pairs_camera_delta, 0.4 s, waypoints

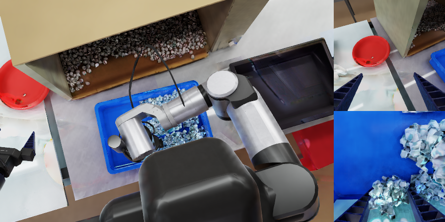R -76 142 1060, 1 22 98, 97 -24 5, 65. L -457 65 898, 8 -71 69, 99 11 -1, 103. Camera 1095, 0 -17 -99

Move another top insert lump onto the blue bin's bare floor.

R: position x=+1 y=-5 z=-31 rotation rx=+0.0 ry=+0.1 rz=+0.0 grip=-1
